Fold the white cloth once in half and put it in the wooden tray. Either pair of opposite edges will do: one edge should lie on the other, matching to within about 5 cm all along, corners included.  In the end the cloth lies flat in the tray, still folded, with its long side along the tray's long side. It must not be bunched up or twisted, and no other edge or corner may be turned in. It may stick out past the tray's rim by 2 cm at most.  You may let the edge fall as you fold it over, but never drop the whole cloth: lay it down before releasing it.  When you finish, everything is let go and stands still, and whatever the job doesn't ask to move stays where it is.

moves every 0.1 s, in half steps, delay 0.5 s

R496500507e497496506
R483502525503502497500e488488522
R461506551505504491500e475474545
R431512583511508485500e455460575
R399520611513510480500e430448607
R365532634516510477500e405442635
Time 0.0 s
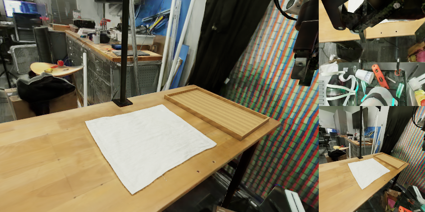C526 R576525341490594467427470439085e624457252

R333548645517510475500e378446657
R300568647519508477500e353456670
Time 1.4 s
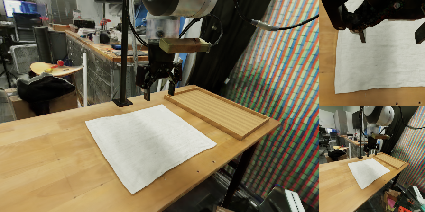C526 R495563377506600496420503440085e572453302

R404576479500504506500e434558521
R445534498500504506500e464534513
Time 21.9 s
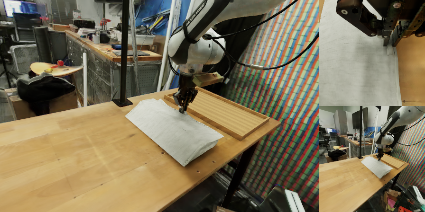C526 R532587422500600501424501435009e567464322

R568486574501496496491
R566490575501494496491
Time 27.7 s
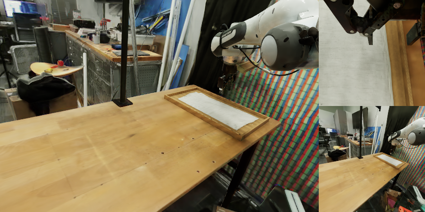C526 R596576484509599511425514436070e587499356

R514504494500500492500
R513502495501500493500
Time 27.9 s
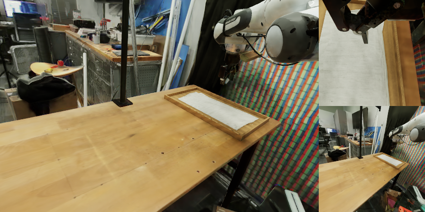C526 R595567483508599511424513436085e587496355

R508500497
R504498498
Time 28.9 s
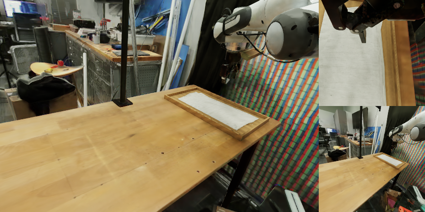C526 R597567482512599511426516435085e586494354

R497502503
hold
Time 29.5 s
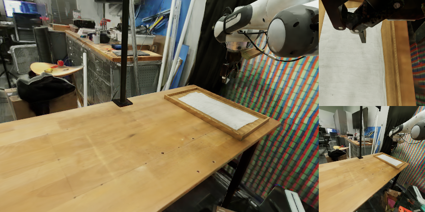C526 R597567481512599510425516436085e586493354

hold
hold
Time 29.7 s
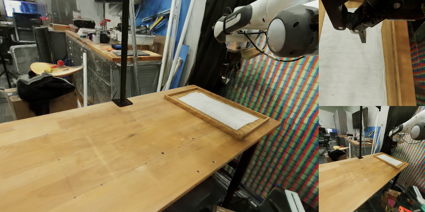C526 R597567481512599510425516436085e586493354

hold
hold
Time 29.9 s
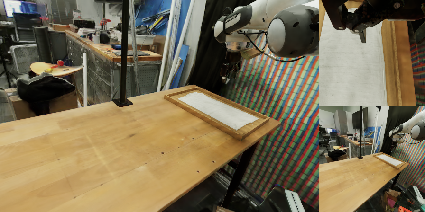C526 R597567481512599510425516436085e586493354

hold
hold
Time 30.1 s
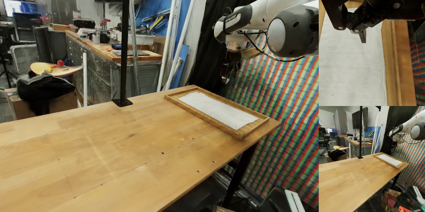C526 R597567481512599510425516436085e586493354

hold
hold
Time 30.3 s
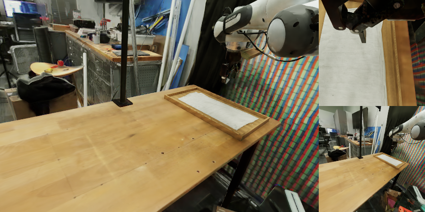C526 R597567481512599510425516435085e586493354

done
